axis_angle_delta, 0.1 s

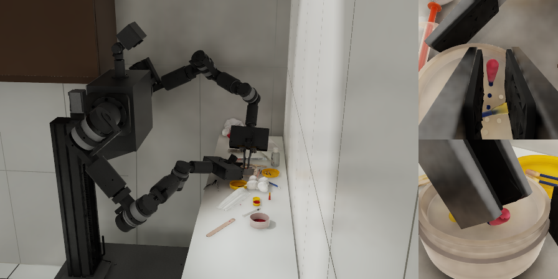R 486 10 25, 74 62 -26, 64 -77 0, 66. L 489 14 40, -6 -67 -74, -100 5 4, 10. Camera 526 -1776 800, -10 93 -34, 99 10 0

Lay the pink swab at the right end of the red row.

right gripper: 5.9
left position: -0.1 -0.2 0.0; rotation: 0.69 -0.72 0.03 0.5; gripper: 1.0
